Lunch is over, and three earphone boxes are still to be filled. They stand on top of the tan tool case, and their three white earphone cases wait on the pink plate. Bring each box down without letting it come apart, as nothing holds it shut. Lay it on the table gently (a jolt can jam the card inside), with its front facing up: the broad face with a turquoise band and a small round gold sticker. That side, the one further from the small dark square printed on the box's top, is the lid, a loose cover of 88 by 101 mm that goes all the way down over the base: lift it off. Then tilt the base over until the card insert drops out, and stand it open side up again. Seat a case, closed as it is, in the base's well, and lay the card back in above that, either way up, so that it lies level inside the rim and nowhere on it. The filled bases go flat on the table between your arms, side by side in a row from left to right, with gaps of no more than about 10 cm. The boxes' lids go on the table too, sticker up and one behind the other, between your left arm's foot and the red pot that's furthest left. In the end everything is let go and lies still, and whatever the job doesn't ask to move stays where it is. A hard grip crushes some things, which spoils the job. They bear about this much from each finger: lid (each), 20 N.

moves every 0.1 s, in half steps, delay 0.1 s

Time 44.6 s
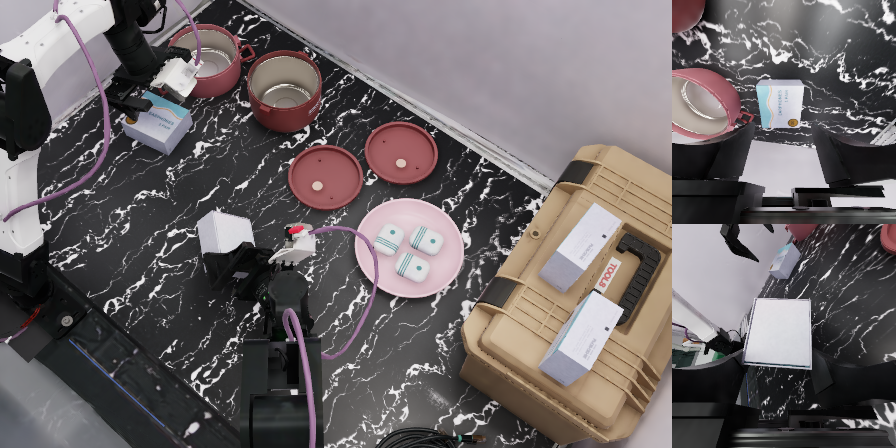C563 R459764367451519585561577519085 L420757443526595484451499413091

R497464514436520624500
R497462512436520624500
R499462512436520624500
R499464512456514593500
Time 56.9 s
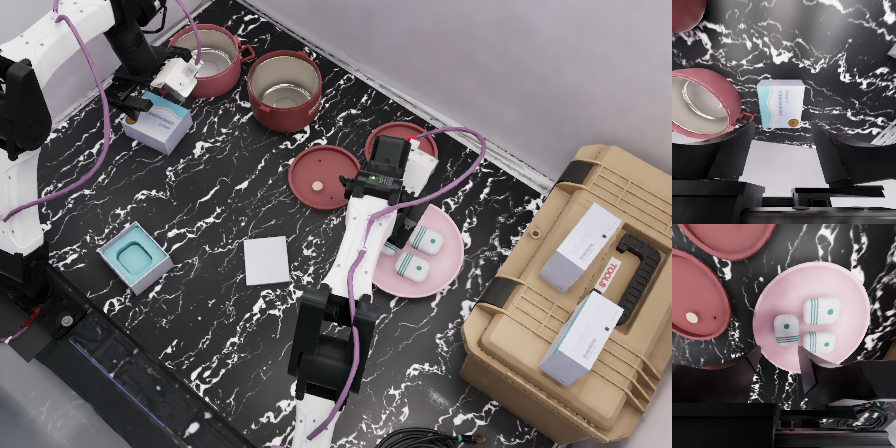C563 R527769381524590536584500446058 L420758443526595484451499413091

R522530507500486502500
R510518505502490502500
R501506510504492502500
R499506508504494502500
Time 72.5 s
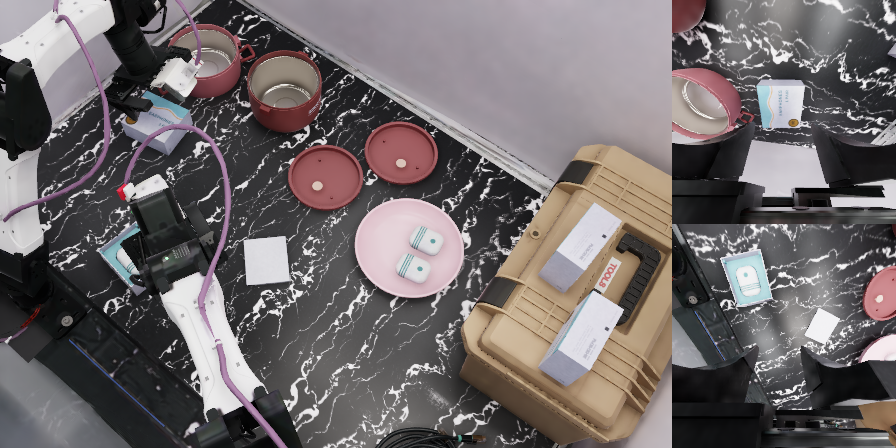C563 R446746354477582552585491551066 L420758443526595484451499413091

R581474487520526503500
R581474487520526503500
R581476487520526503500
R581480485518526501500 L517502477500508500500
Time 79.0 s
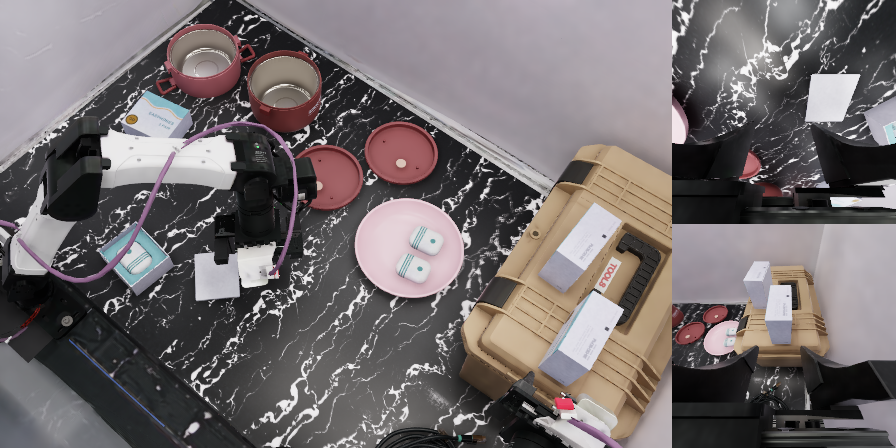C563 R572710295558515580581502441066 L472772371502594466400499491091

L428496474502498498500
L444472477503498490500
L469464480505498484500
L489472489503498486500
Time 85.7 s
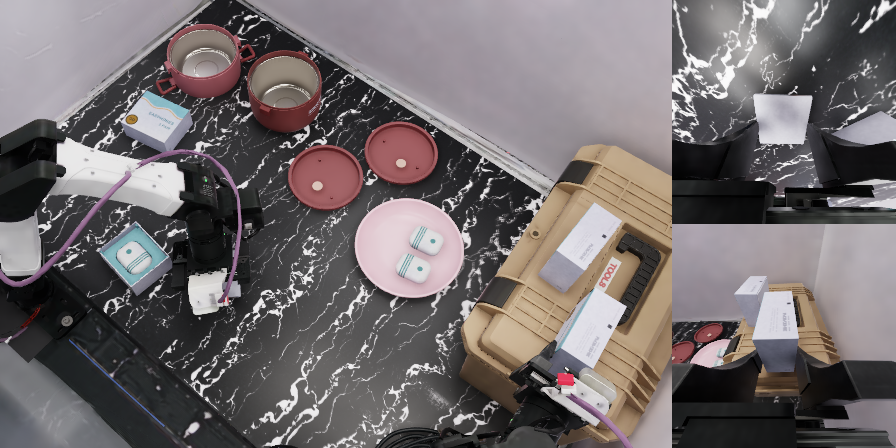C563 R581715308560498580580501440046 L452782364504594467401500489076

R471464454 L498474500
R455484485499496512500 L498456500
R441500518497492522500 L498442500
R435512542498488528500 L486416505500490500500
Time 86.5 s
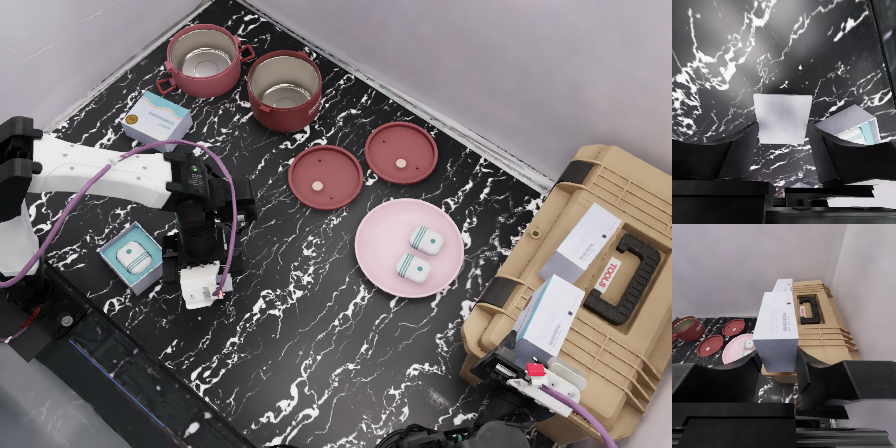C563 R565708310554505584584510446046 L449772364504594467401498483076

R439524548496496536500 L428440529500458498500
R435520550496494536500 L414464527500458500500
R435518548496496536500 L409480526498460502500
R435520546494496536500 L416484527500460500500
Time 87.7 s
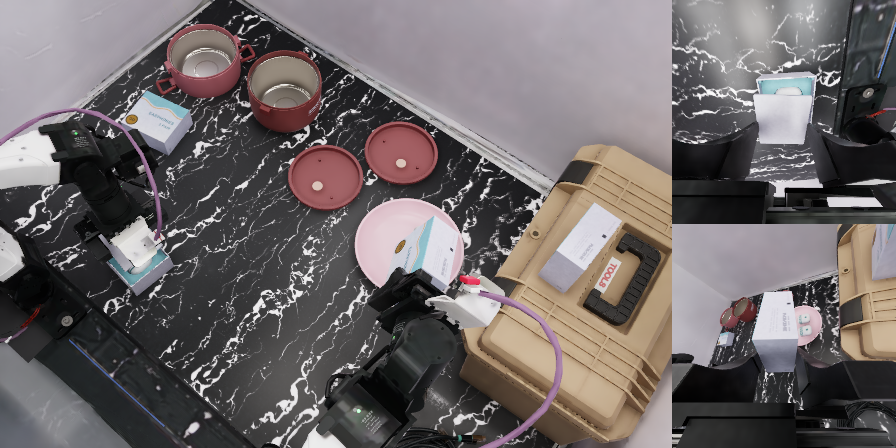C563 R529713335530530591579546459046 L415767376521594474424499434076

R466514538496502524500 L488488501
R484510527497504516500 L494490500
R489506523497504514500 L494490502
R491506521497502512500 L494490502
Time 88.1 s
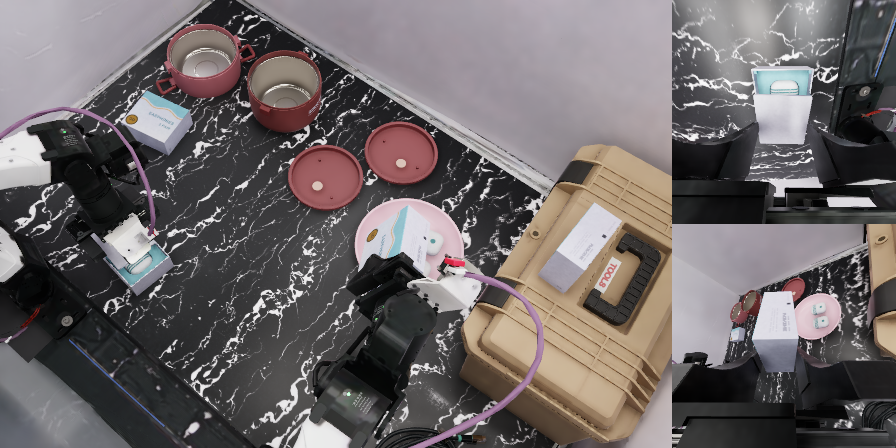C563 R522715340524534591574554460046 L412767376522594475426499432076

R487504523497500510500 L494490502
R487504523499500508500 L498490504
R489504521499500508500 L500490504
R491504521498500506500 L502494506
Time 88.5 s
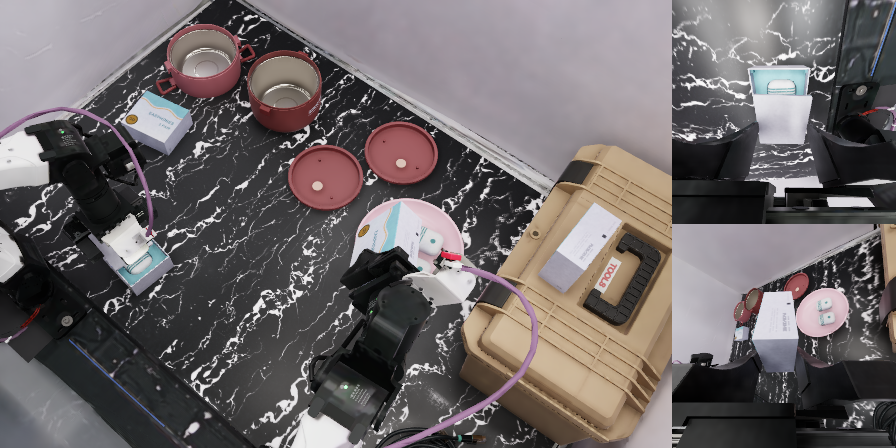C563 R519715342522536591571558460046 L411766375521594474426498432076

R491504521498500506500 L502494508
R491504521498500506500 L504494508
R495504516 L504496506
R503502512 L504498504
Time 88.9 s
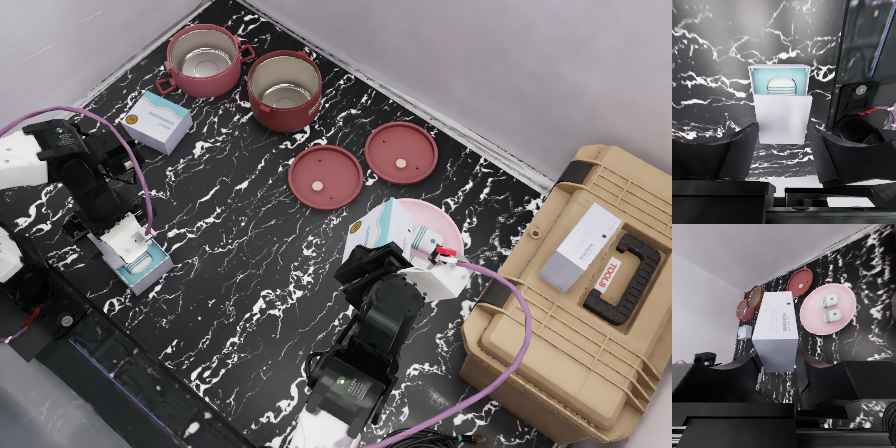C563 R516715344520537591569560460046 L411766376522594475427499432076

R507502510
R507502510
R507502510
R507502510
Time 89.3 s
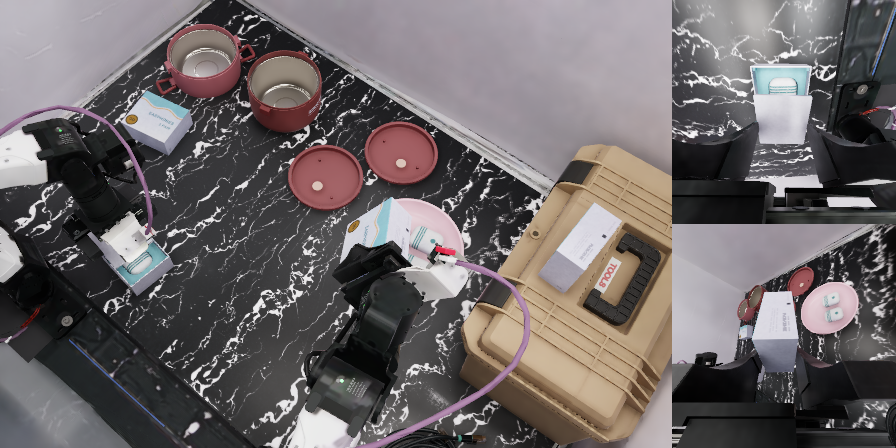C563 R516715344520537591569561460046 L411766376522594476427499432076

R505502510
R502500506
R500496504
R500494502
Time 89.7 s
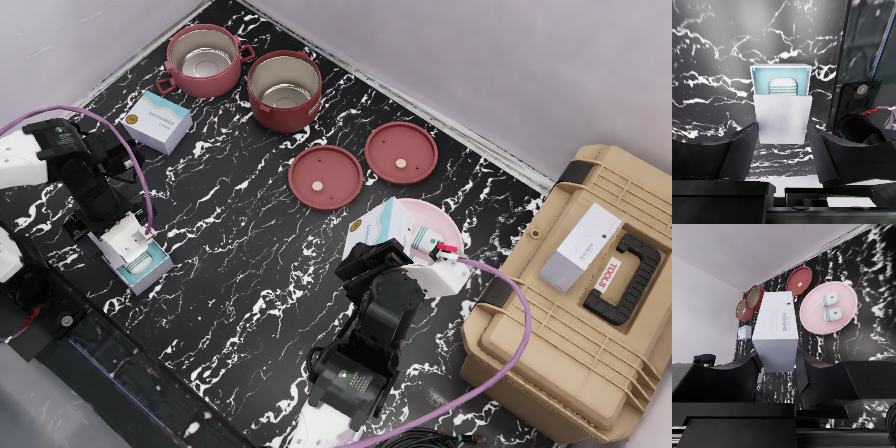C563 R517716345520539590568560459046 L411766376522595476427499432076

R500494502
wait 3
L509506491500498500500
L517510483
L519514481
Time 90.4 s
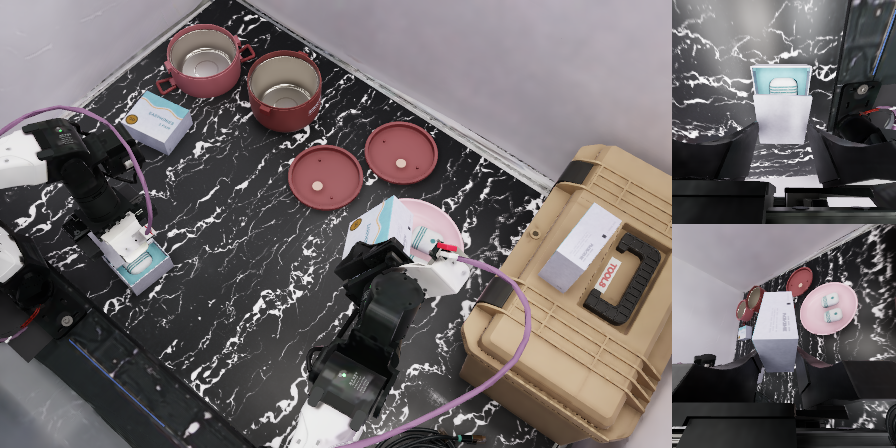C563 R517716345520538590568560459046 L412766376522594476426500432076

L517518479498492502500
L511520483498490504500
L507524482496490506500
L505524482496490506500
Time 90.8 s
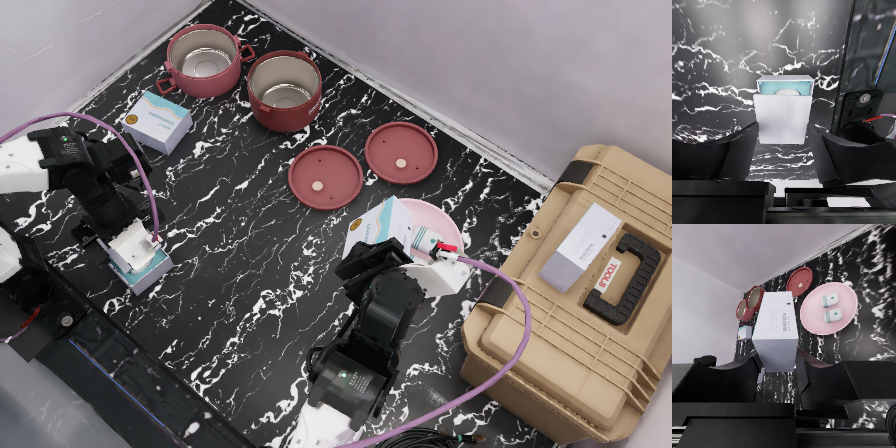C563 R517716345520538590568560459046 L416766373524594477426503433076

L503524484496490506500
L499528488497492508500
L495530490497492508500
L494528492497494508500
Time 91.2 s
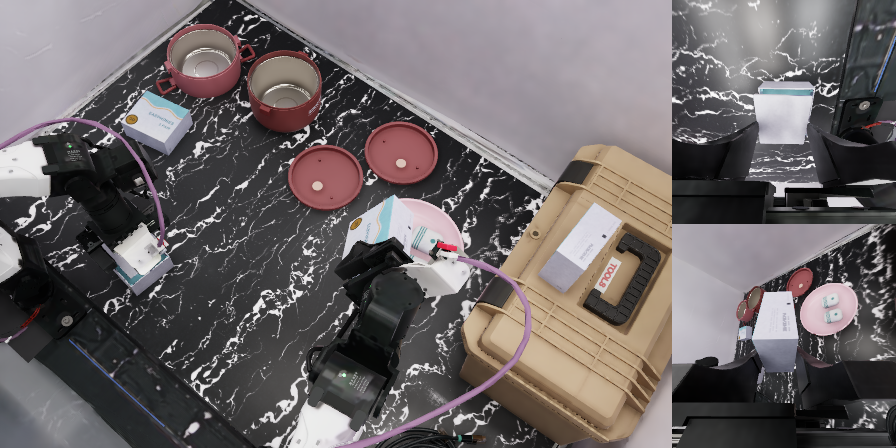C563 R517716345520538590569560459046 L418767372525594477427503432076

L492522493496494506500
L492518493496496506500
L492518493496496506500
L490518493496496506500
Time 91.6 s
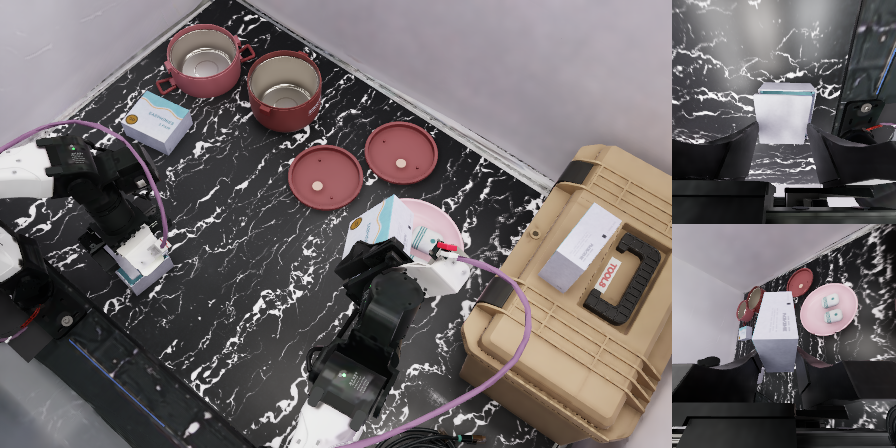C563 R517715345520538590569560459046 L418768372525594478428503431076

L490518493496496506500
L490514493496496506500
L496508496
hold
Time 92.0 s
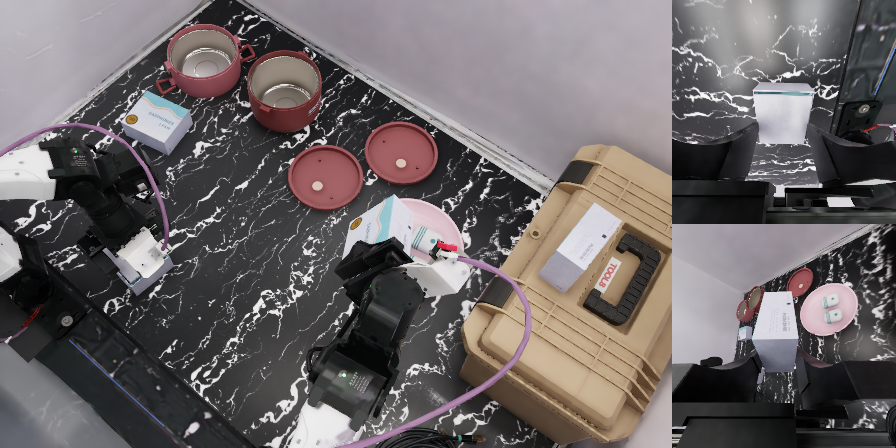C563 R517715345520538590569560459046 L417770371523595477429500430076

hold
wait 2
L500500498
hold
hold
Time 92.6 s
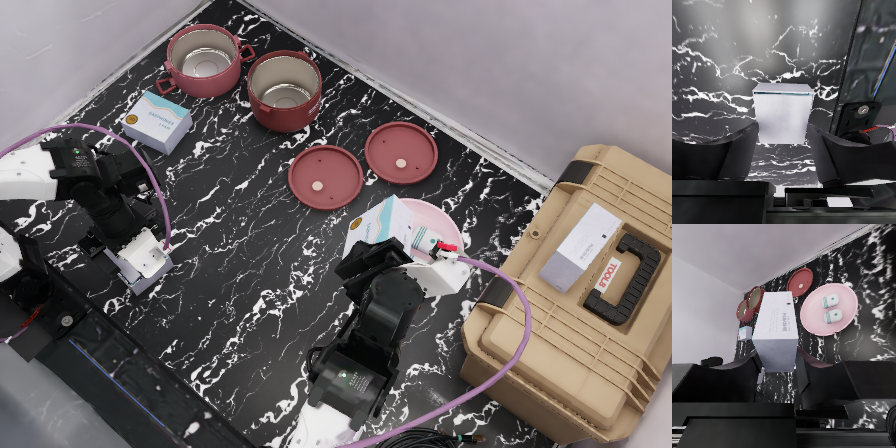C563 R517715345520538590569560459046 L417770371523595477429499429076

hold
hold
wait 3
L500500500500502500514
hold
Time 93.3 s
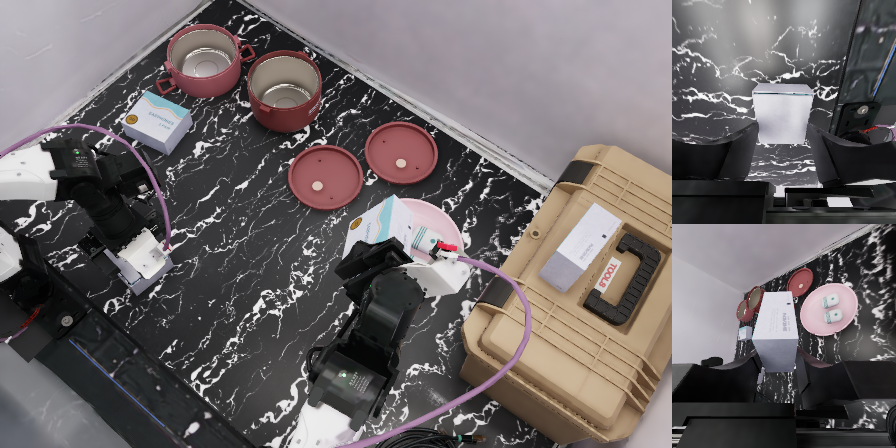C563 R517715345520538590569560459046 L417770371522595476429499429077

hold
L500500500500502500491
L500500500500502500490
L500500500500500500492
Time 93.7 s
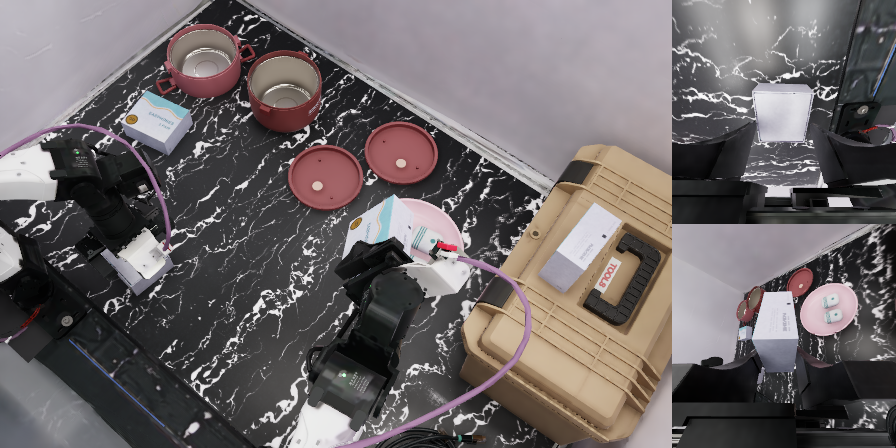C563 R517715345520538590569560459046 L417770371522595476429499429084

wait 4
L500502500
L500506500
L500506500
L500504500
L502502500500500500495
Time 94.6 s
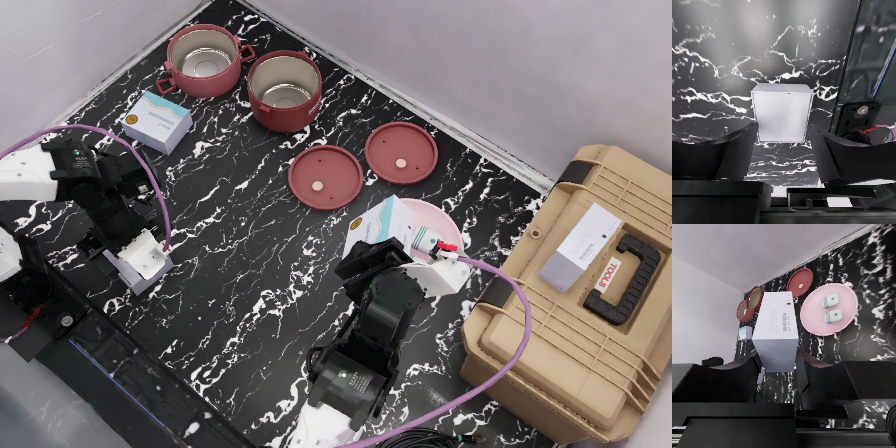C563 R517715345520538590569560459046 L417771371522595476429499429080

L502502500500500500495
L502502500500500500491
L500502500500502500494
hold
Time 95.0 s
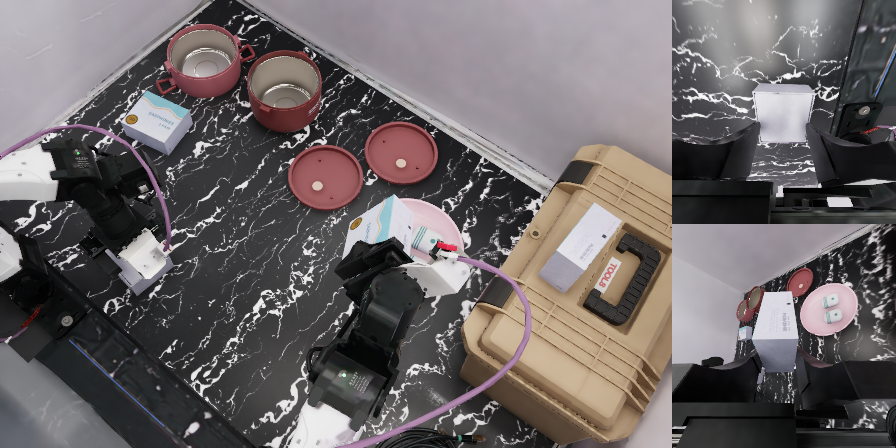C563 R517715345520538590569560459046 L417771371523595477429500429072

L496500498
L496500496
L496500496
L498500498
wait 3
R484524501499496512500 L498484500500500500522
R466546504497492522500 L498466500500500500522
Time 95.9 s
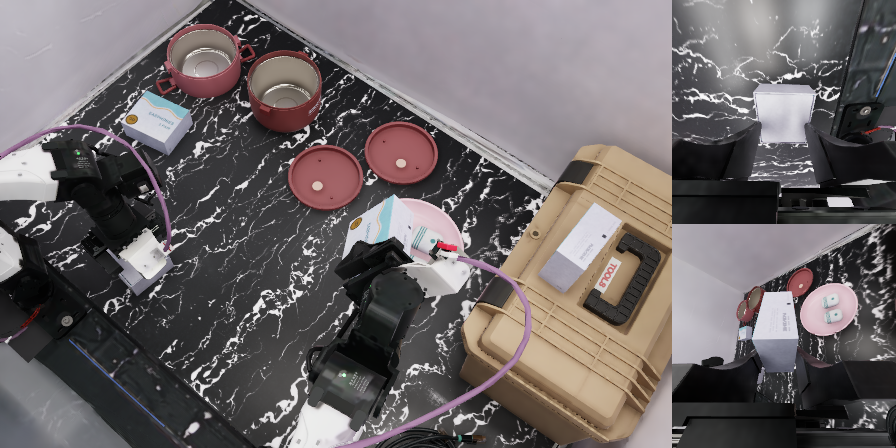C563 R517715345520538590569560459046 L417771371523595477429500430072

R454566505498488532500 L497442516500500500516
R446584503496486536500 L502416534
R454572501496488532500 L504418536
R454560503498488530500 L495422540
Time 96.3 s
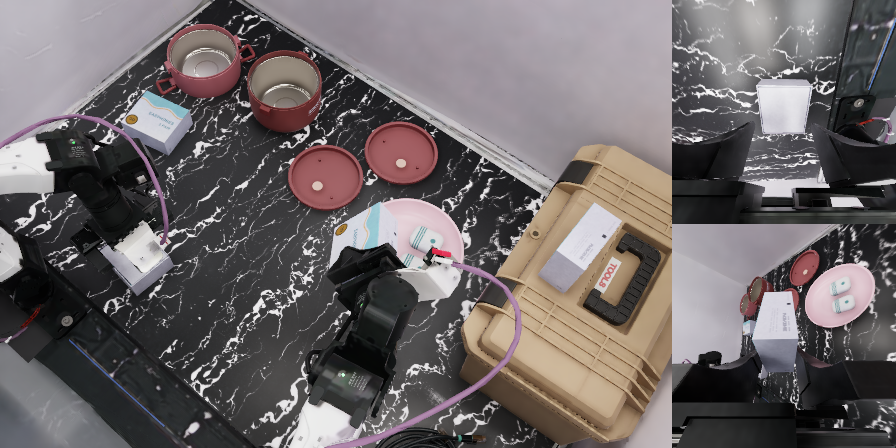C563 R512723346512541590563567461046 L417764373522595477428500430091

R454552505500488530500 L484424539
R456556505500490530500 L486426539
R450570503496488536500 L492444527
R446578503496486538500 L492468506
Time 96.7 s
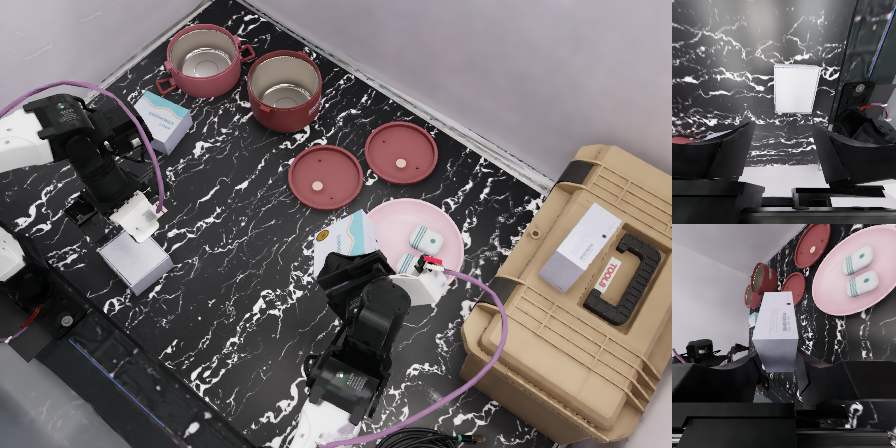C563 R506730347503542591556575463046 L417754380523595478429501429091

R440582504497484542500 L492484497
R436584502497484544500 L498486500
R434578502499484544500 L502484502
R432574502501484544500 L504484504
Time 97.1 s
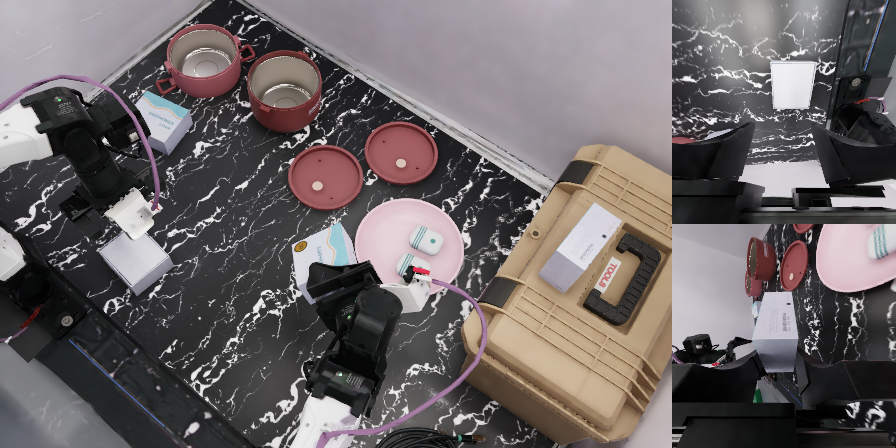C563 R499742348491544589543583464046 L415753380520595477427499431091

R434570502503484544500 L506486504500496496500
R434568502503484544500 L506490502
R438564502503484542500 L504496500
R440560502505484540500
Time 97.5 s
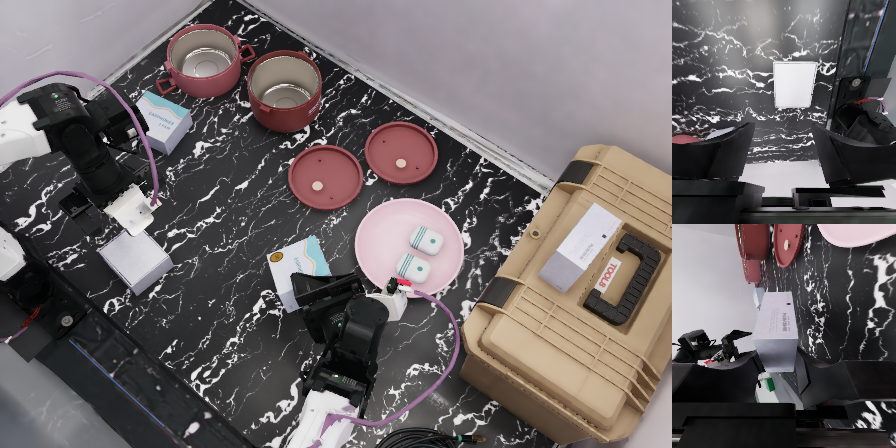C563 R490754349477543587528589464046 L416751380522595477428500431091

R450556503506486532500
R458554503506490526500
R470544502507492516500
R478538501509494509500
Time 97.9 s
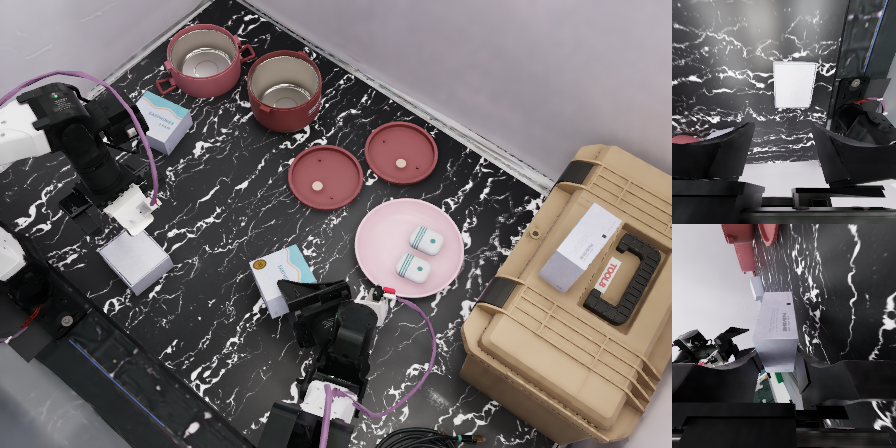C563 R484766350467540585516592464046 L416751380522595477428500431091

R486530497508496505500
R487528491506496504500
R489524485
R489520483
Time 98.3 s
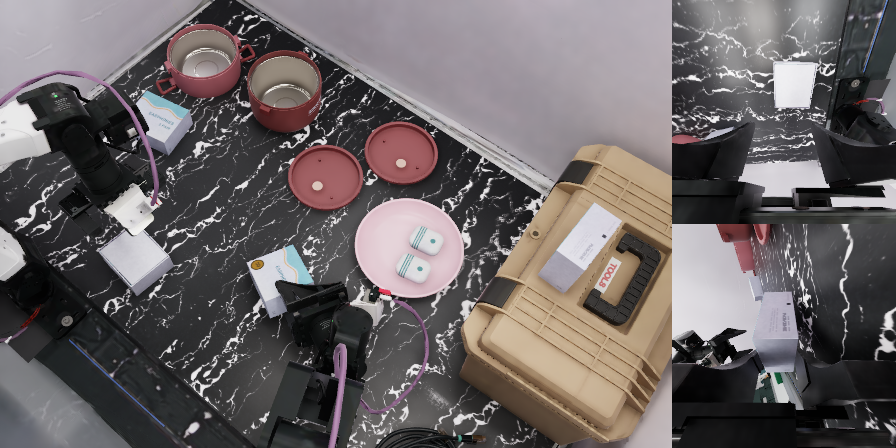C563 R483771353466536587515593467046 L416751380522595477428500430091

R489516481
R489514479496496504500
R489512477494498506514
R487514477494498506514
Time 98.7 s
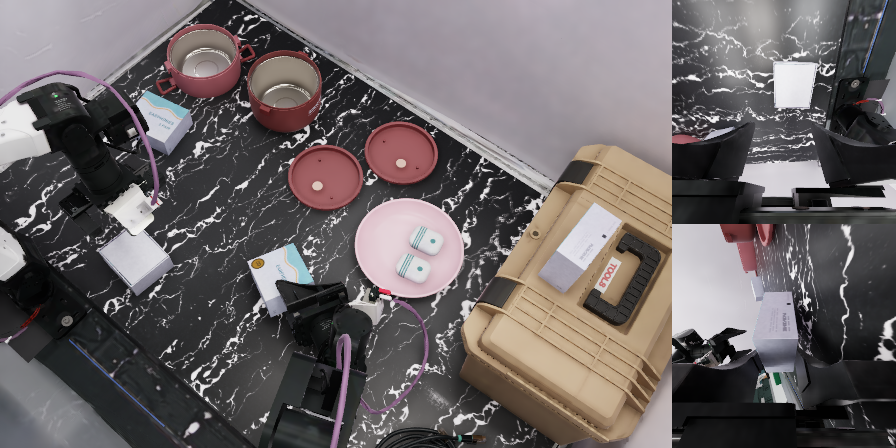C563 R483771353466534588516594470047 L416751380522595477429499430091

R487516477492496506512
R486520475492496504500
R489520477490496505500
R493516482492498504500
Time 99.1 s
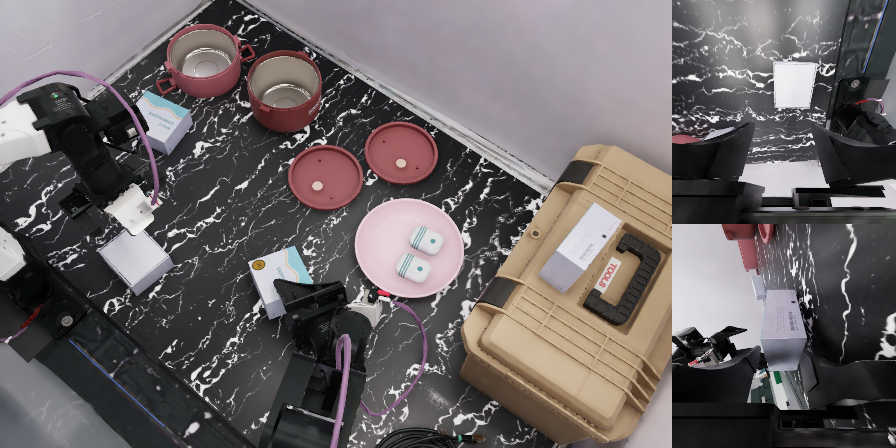C563 R482771352465534587515594470060 L416751380522595477429499430091

R496510492
R500506496496500502526
R500506498496500500526
R500506498498500500518
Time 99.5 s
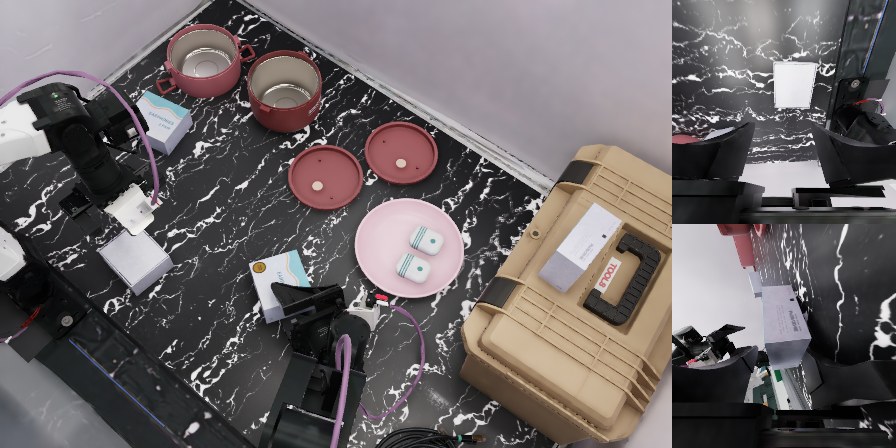C563 R481772350464535587514594469076 L416751380522595477429499430091

R502506498
R502504500
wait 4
R507504486
R512504473
R516502463
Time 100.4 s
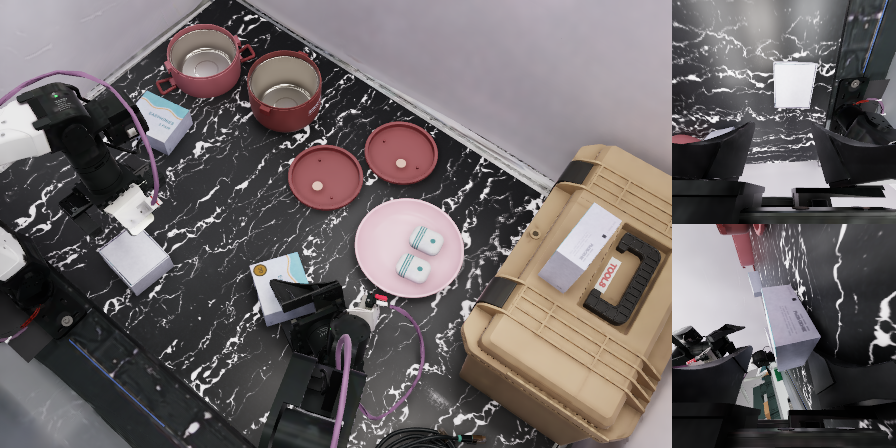C563 R481772350463535586514594468086 L416751380522595477429499430091

R519502459
R518502461 L523502489502504498500
R516502465 L547506477502510496500
R514502467 L568508468504512496500
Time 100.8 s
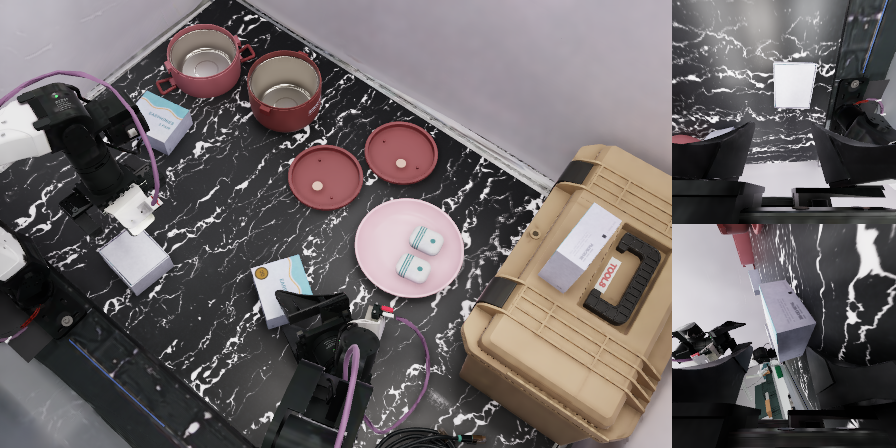C563 R483772345463534586512594468085 L417751380522595476428499431091

R514502467 L578508467506512494500
R514494465 L582508471506508494500
R516488463 L582506473507506492500
R516480463500500496507 L583506475507506492500
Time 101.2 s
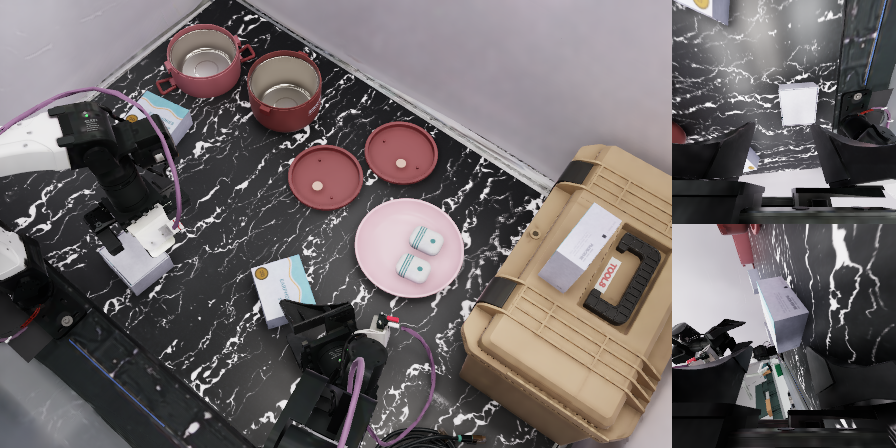C563 R486772341463535586512594467085 L428753373521594474421501438091

R516476463500498496507 L583506475509506491500
R520462461499496482505 L583506475509506491500
R527452456496492470500 L583506475509506491500
R533442454493490458500 L583506475509508491500
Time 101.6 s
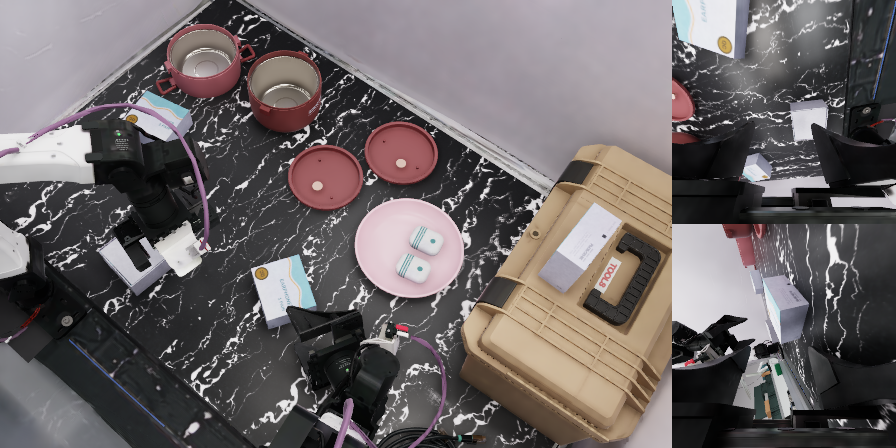C563 R489768336465536587515593468092 L440754367522594475417504444091

R537438456491488452500 L585506475509508491500
R535448450485488453500 L585506475509508491500
R530460442481488455500 L584506473509508491500
R530460440481490453500 L582506473509510489500
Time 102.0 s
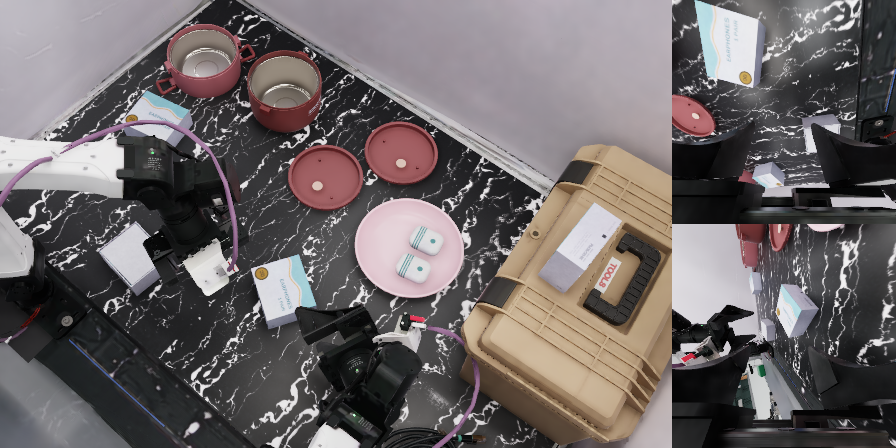C563 R496755332471541586538588471092 L452756362522594475414507449091

R534454440483490451500 L582506473509510489500
R536448442485492449500 L580508473509510489500
R538444441487492447500 L580508473509510491500
R525464454488492461500 L557506484508506494500
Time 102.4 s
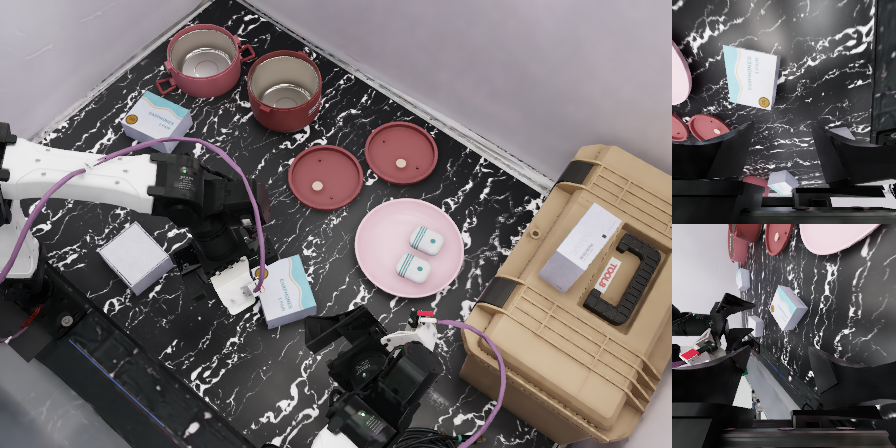C563 R502747325478551583557576469092 L464758356523594476411511456091

R521468457490492463500 L551508485508506494500
R522470461490494465500 L545512487508506494500
R526460462492496464500 L549512485507506492500
R522462473496498470500 L537512488508506494500
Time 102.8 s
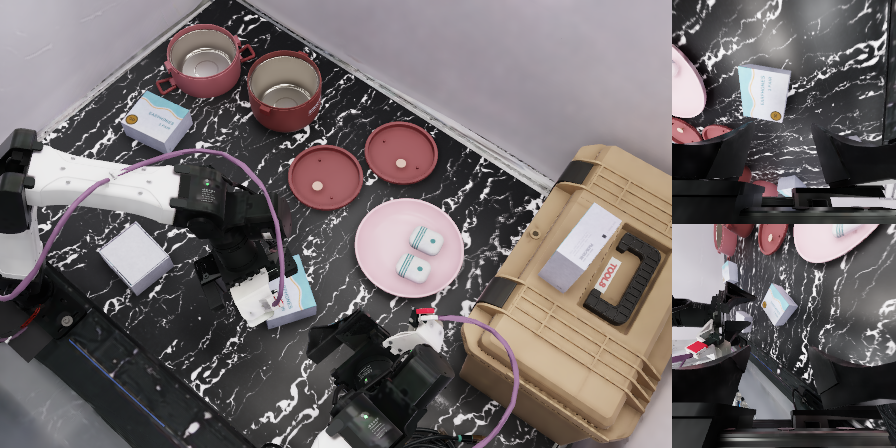C563 R505742320483558580569565468092 L472759353524594476410513459091

R515474481497498478500 L532510492508504494500
R507488486497498486500 L530508496508504494500
R507488490499500490500 L532508496505504492500
R508484494501502490500 L530508494506506494500
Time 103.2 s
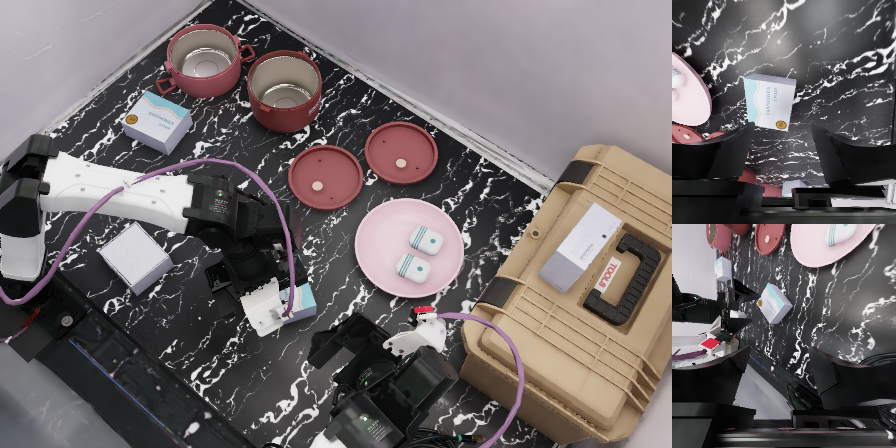C563 R506740318486560579574559468092 L475762351524594477409514461091

R510482495501502490500 L526508494506506494500
R508484498501502492500 L526506494506506494500
R506488498502502494500 L526506494506506494500
R504496498 L524506495508506494500
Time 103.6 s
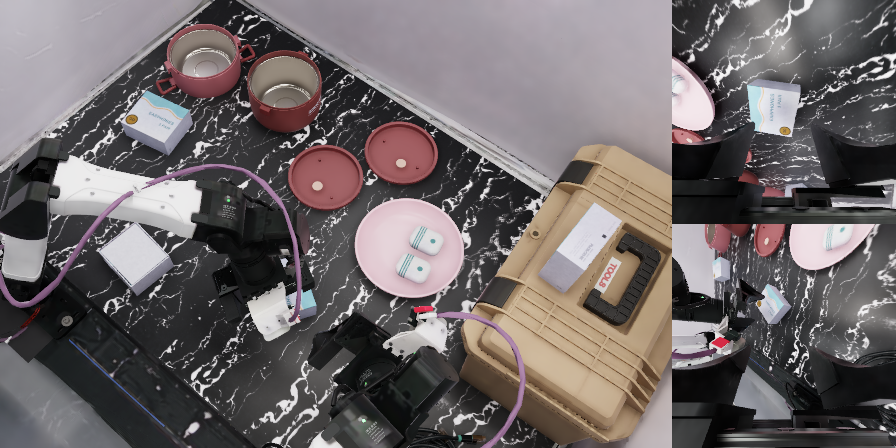C563 R507738317488560579576556468092 L478764350524594477409514462091

L520502497506504494500
L514500499506504494500
L512498501506504494500
L510498503506504494500
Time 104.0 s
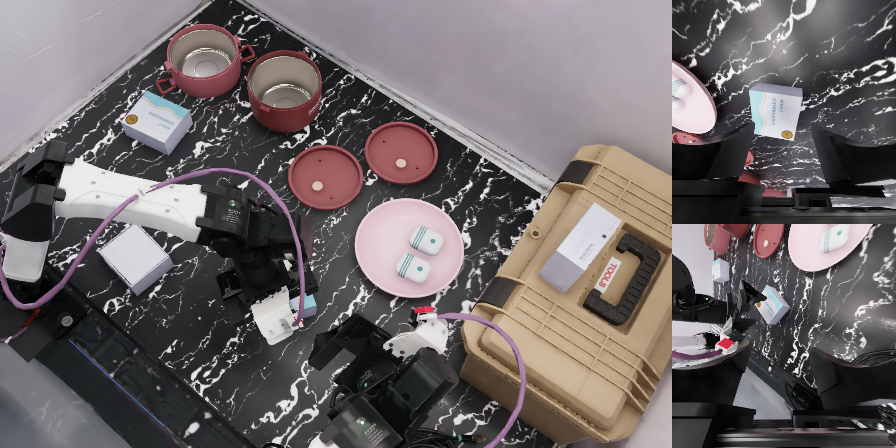C563 R507738317489560579577556468092 L479764349525594477408515463091

L510498503506504496500
L508498503506504496500
L506498502506502496500
L506498502
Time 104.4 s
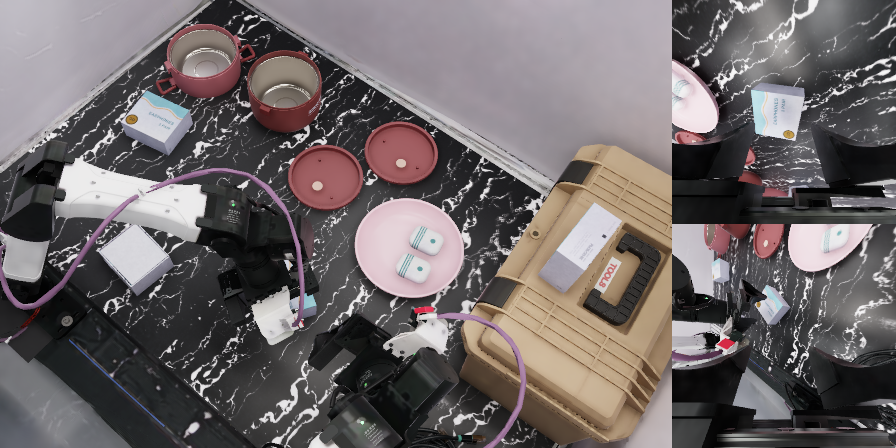C563 R507738317489560579577556468092 L480764350526594478408516464091

L504498500
hold
hold
hold
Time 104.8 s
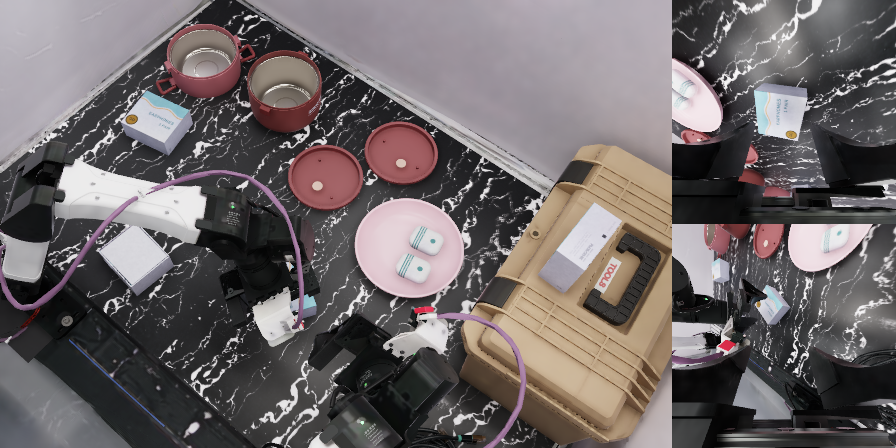C563 R507738317489560579577556468092 L481764350527594479408518465091

hold
R500500502504476470500 L496502506498502502500
R498500502510450439500 L493504512498506502500
R498500502514430411500 L491504517498508502500
R498496502518416397500 L487506519498510502500
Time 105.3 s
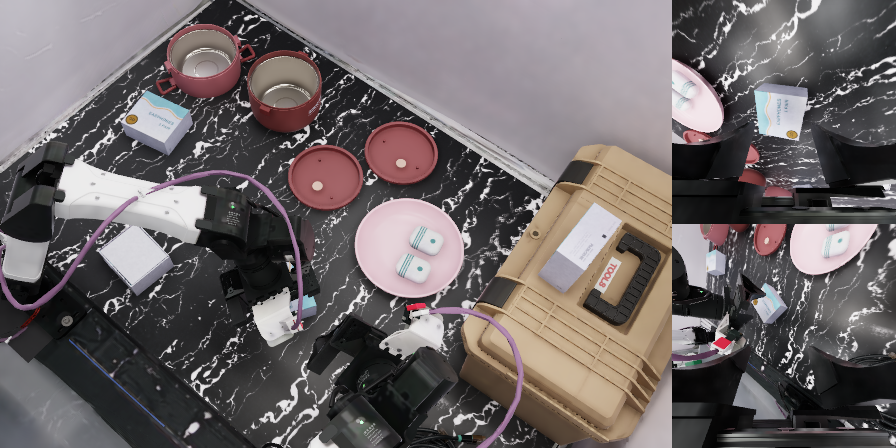C563 R508739317489560579586546477092 L481764350527594479408519466091

R502496502513436419500 L487520517496506502500
R504500502509460447500 L485534513496504504500
R504502502502480472500 L488540505494502502500
R500500502501488486500 L494540502494502500500
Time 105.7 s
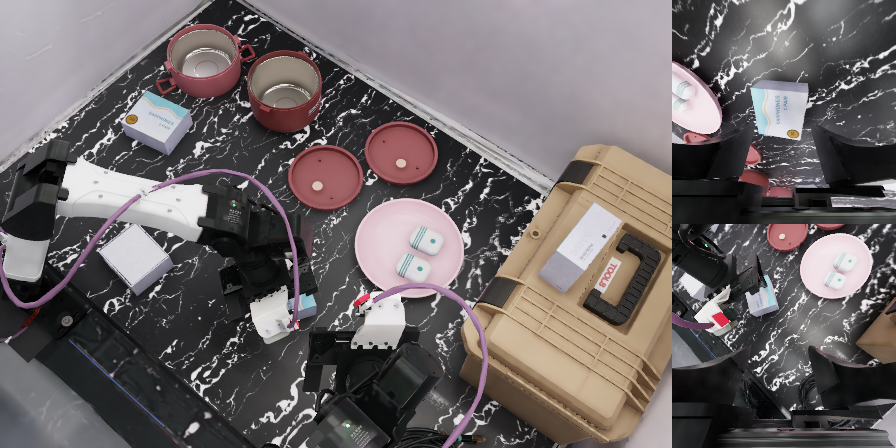C563 R508738317487559579599514505092 L480767352525595480407519470091

R498500502501492490500 L502530502494500500500
R496500502502494494500 L508522503494500500500
R496500500 L514516507494500500500
L517514509494498502500
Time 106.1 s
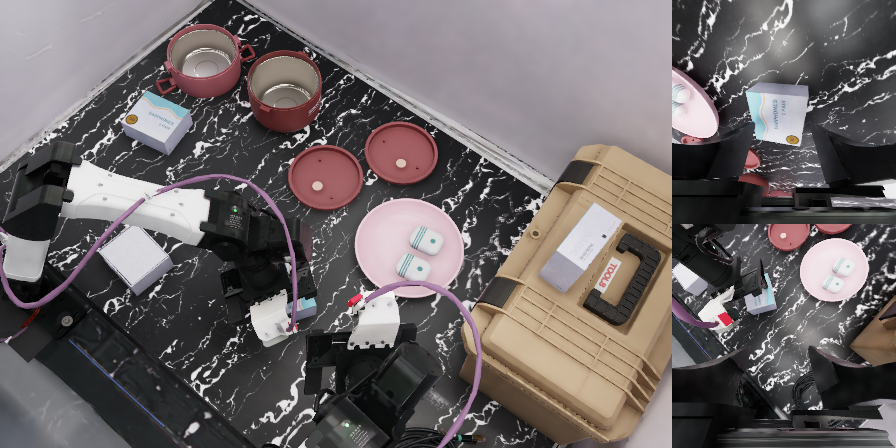C563 R508738317487560579599509509092 L480770352526594480406519471091

L519508509492498504500
L519502509490498507500
L510504505489500515500
L500510504487500523500
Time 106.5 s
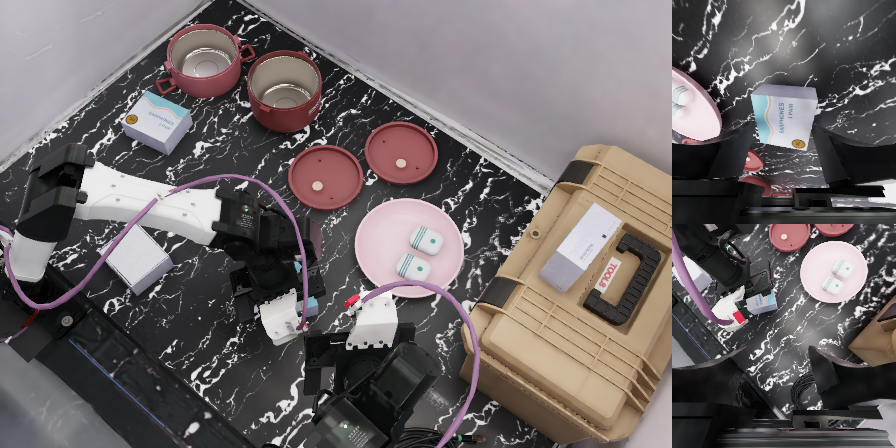C563 R508738317487560579599508510092 L484771353526594479406519470091

L494518504486500529500
L486522503486498531500
L480526503486498529500
L476528502488498525500
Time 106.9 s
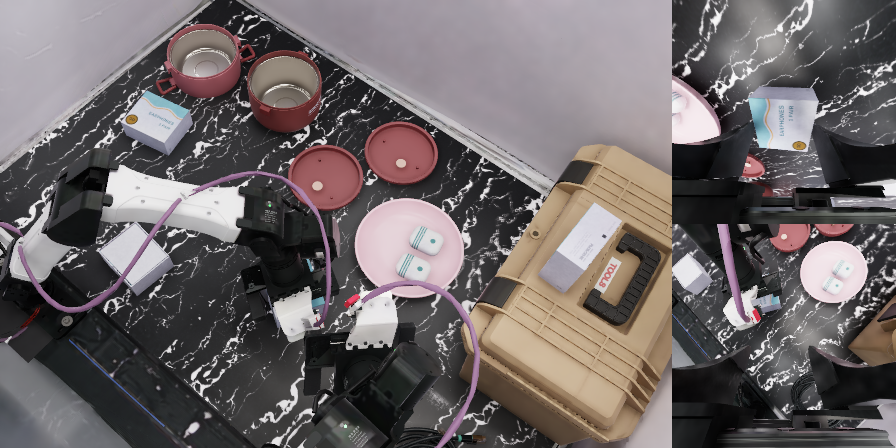C563 R508738317487560579599508510092 L487773353517596476405509470091

L476520502489498519500
L476510500491500515500
L480502499493500510500
L484500499493498508500
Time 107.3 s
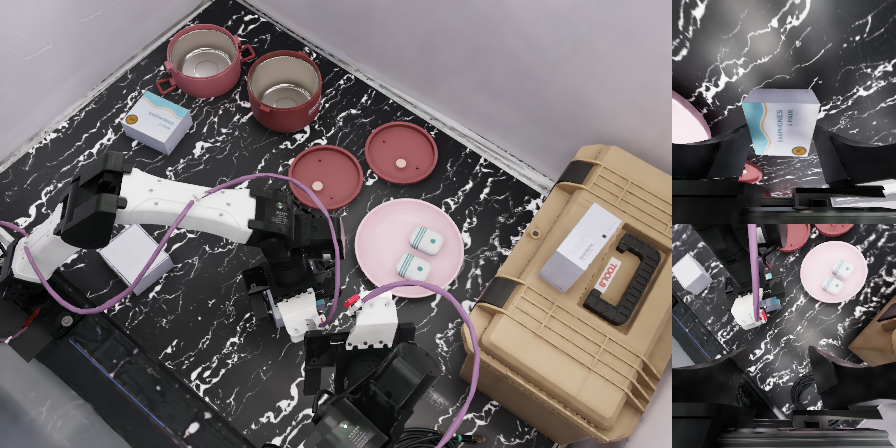C563 R508738317487559579599508510092 L486776354512596475405504470091

L484502499493498508495
L484500499493498508495
L484502499493498508490
L486504501495498508490
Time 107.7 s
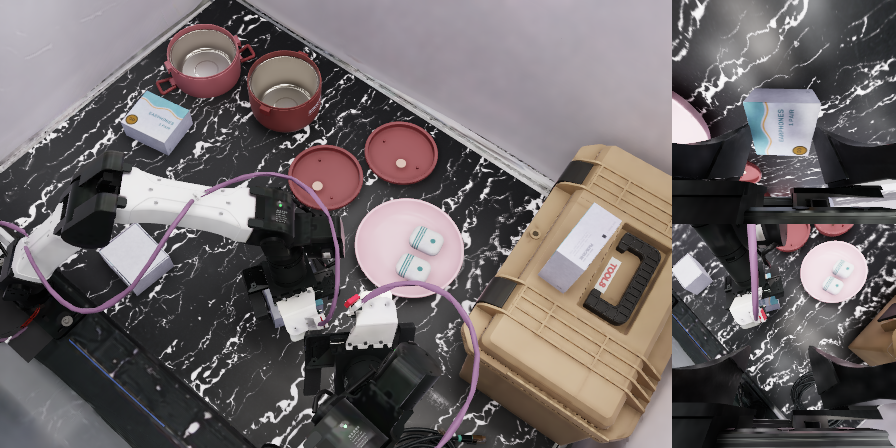C563 R508738317487560579599508510092 L486776354511596473405503470089

L490504499496498506495
L492504499498500504495
L492482499498500504495
L492460499498500504505
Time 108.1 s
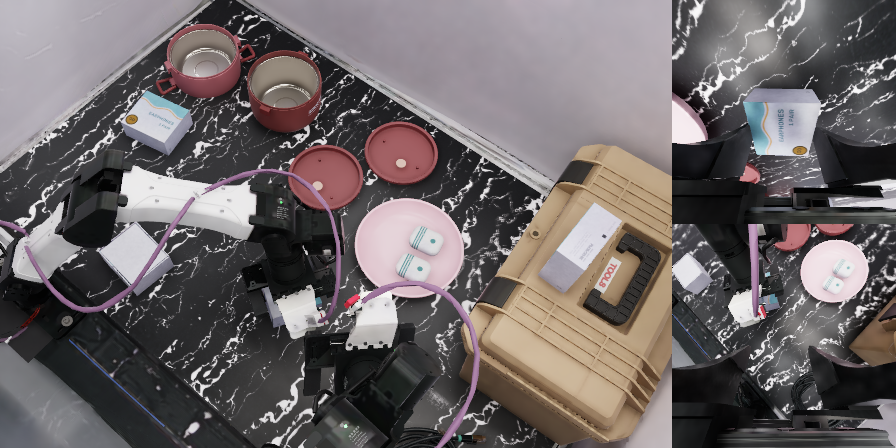C563 R508738317487560579599508510092 L485775354510595472405501469088

L494438500
L500424500
L502412502
L500408502
